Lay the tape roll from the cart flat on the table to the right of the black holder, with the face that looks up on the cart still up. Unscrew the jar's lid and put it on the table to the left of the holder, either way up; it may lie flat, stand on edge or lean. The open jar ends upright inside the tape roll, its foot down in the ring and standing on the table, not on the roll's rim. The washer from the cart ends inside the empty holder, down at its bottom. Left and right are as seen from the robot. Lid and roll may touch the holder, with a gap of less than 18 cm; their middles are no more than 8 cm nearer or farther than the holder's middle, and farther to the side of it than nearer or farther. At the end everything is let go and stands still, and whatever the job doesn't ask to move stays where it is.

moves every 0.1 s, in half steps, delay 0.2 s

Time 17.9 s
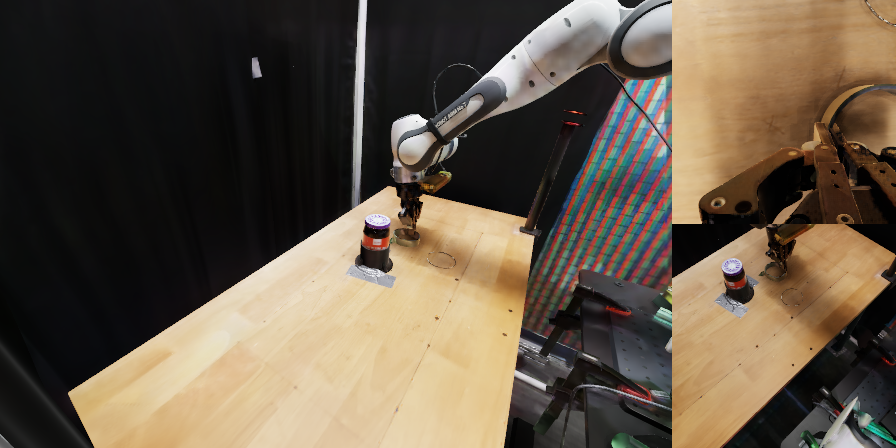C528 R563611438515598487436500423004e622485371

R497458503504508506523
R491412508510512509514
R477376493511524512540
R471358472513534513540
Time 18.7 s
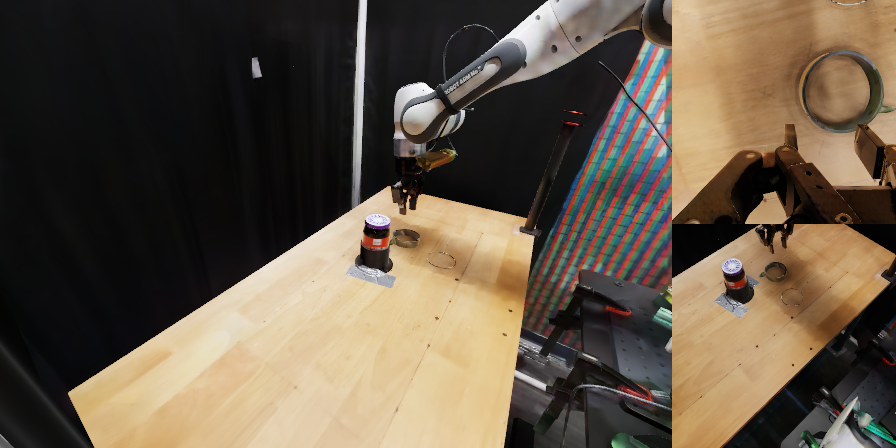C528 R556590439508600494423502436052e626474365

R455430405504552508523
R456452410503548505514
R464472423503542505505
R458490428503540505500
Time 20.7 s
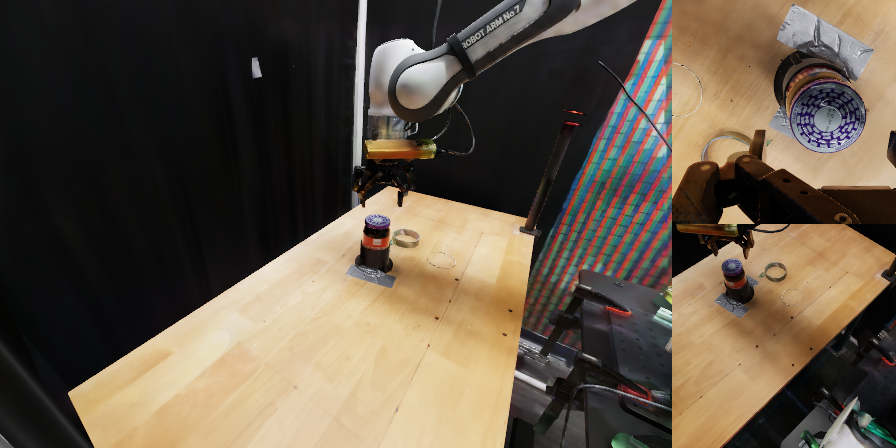C528 R529574404502600500400502498088e623463346

R491508501
R492508499
R492508499
R492508498
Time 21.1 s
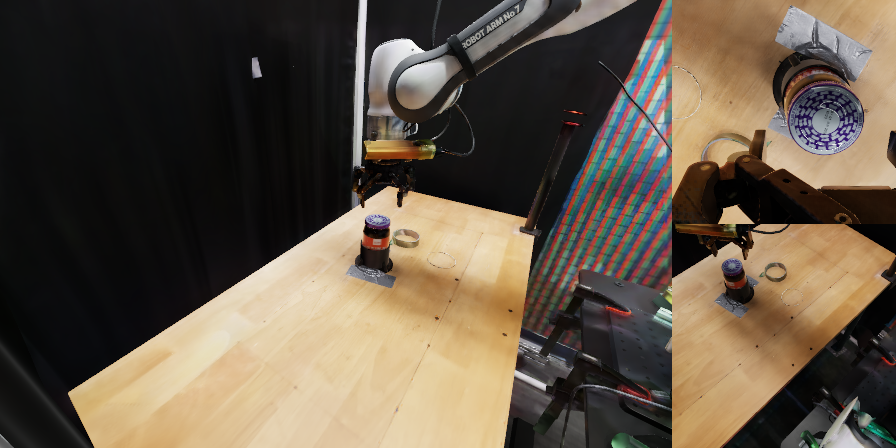C528 R529574404502600501400502499088e623464346

R495506496
R499504497
hold
hold
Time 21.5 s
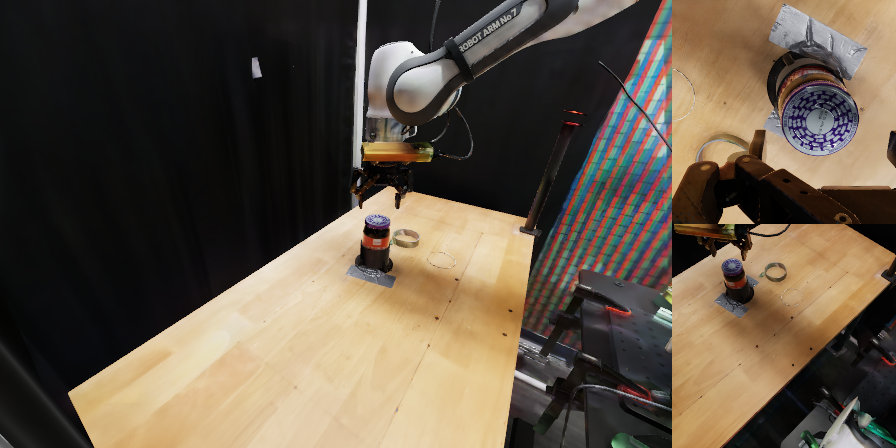C528 R528575404500600501400500500088e622464345

R504498499
R503498499
R503498499
R503498499
R503496499
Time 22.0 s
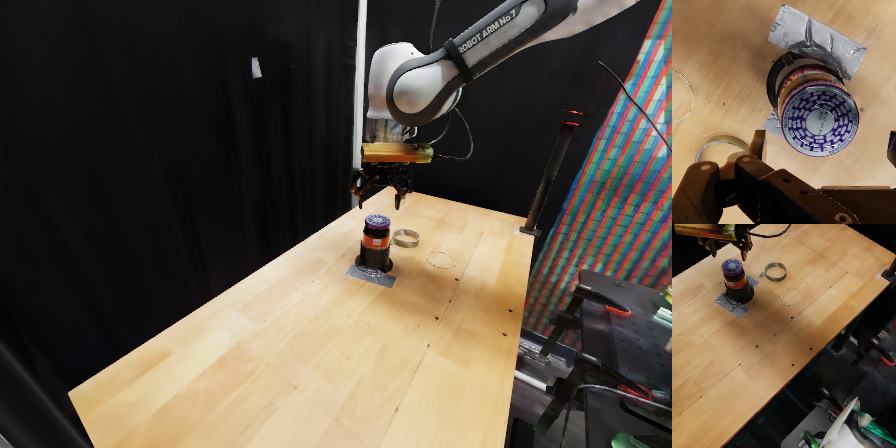C528 R528575404500600501400500500088e622464345

R503496499
R503496499
R503496499
R503496499
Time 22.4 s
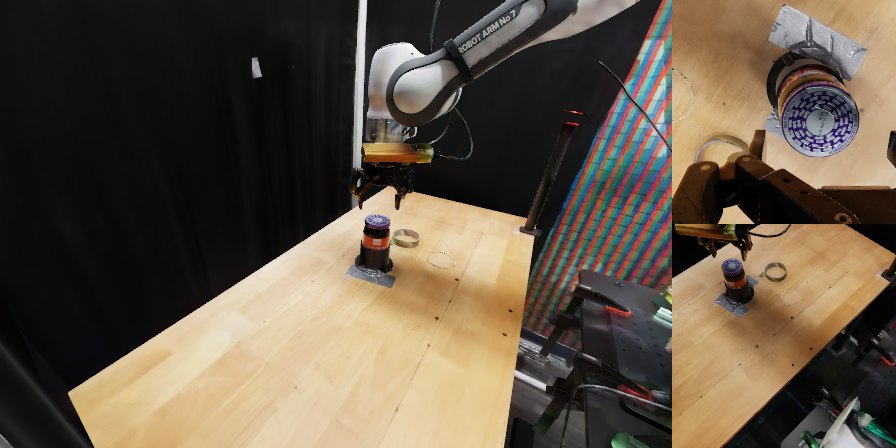C528 R528575404500600501400500500088e622464345

R503496499
hold
hold
hold
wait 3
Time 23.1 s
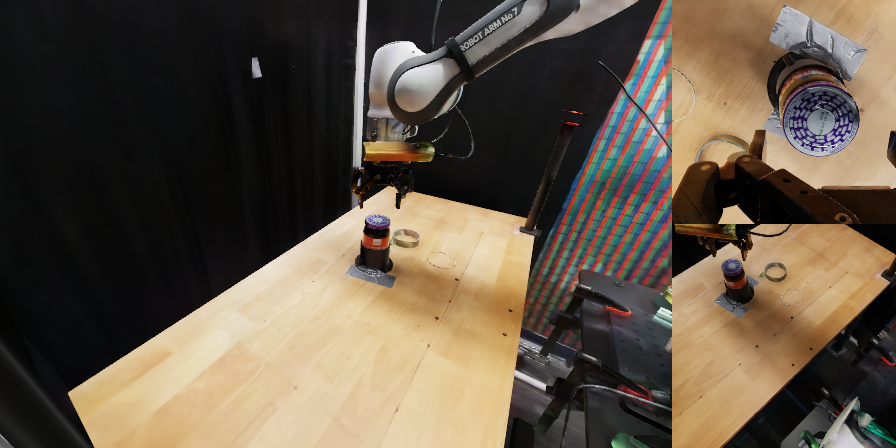C528 R528575404500600501400500500088e622464345

R496524499
R494546498
R494554500
R491558501
R489546501
R487534500
R487522500
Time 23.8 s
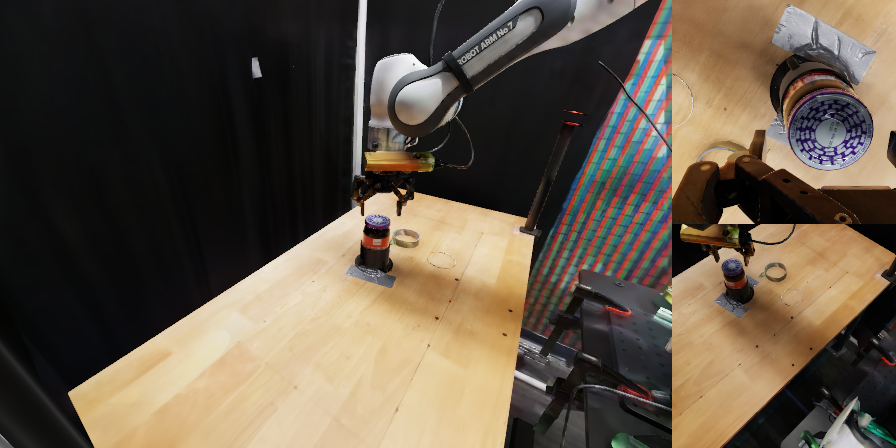C528 R529581404500600501400500500088e621465345

R487514502
R487512502
R487512500
R487512500500500500460
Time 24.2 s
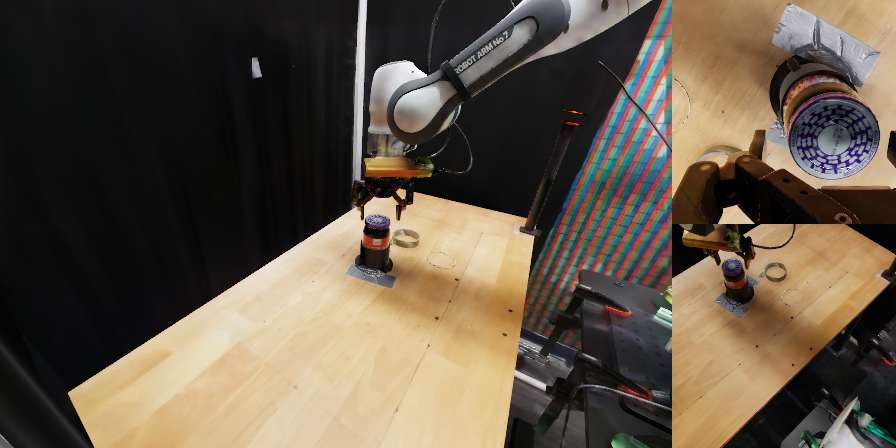C528 R529583404500600501400500500088e620466346

R487512500500500500460
R489510503500500500460
R491508503500500500460
R499510504499500497460
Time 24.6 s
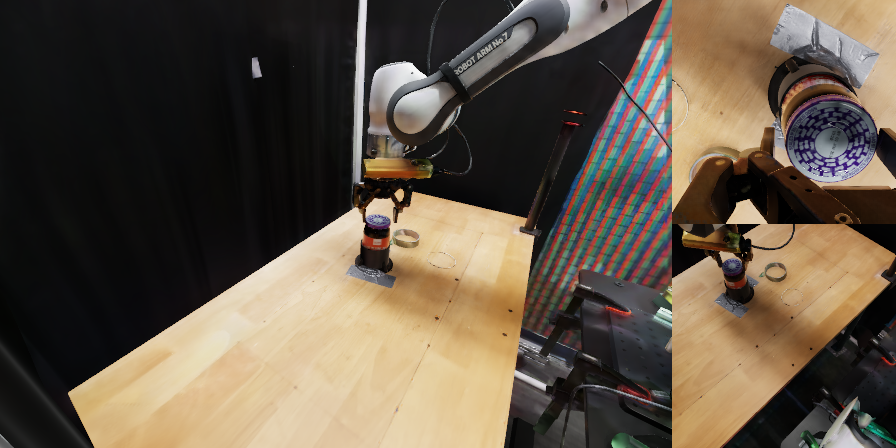C528 R528583403500600501400500500072e620466346

R499510504499500497460
R499510504499500497460
R499510504
R499510504
